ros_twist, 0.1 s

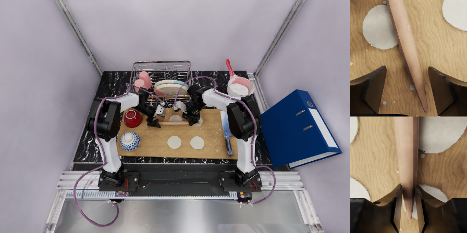R 318 -67 38, -15 45 -88, 99 0 -17, 21. L 323 104 42, -17 -76 -63, -97 25 -4, 68. Camera -121 11 854, 51 1 -86, 0 -100 -1

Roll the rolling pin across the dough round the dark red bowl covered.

right_twist: {linear: {x: 0.000, y: 0.000, z: 0.000}, angular: {x: 0.00, y: 0.00, z: 0.00}}
right_gripper: {position: 0.012}
left_twist: {linear: {x: -0.002, y: 0.003, z: -0.008}, angular: {x: -0.02, y: 0.05, z: 0.02}}
left_gripper: {position: 0.067}
